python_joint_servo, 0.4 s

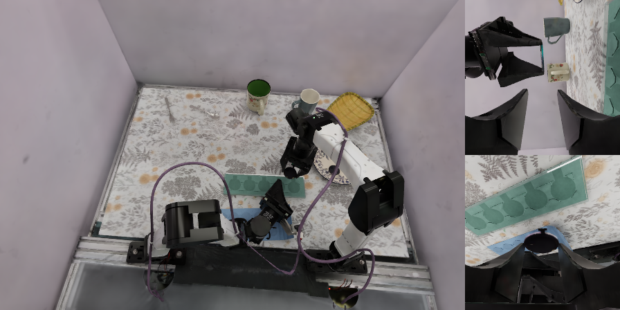R joints 24 103 89 -75 -1 49, 273 -147 137, 3 1 -100, -41 -91 -2, 45. L joints -80 117 42 72 -42 91, 217 -101 129, 79 -61 -3, 0 6 -100, 41. Camera -100 44 937, 47 2 -88, 4 -100 0
right.servo_j([0.423, 1.791, 1.551, -1.303, -0.017, 0.859])
right.gripper.move(0.045)
left.servo_j([-1.398, 2.038, 0.734, 1.256, -0.732, 1.588])
left.gripper.move(0.041)

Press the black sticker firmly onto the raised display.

right.servo_j([0.424, 1.797, 1.547, -1.299, -0.016, 0.858])
right.gripper.move(0.038)
left.servo_j([-1.398, 2.043, 0.734, 1.256, -0.732, 1.588])
left.gripper.move(0.043)
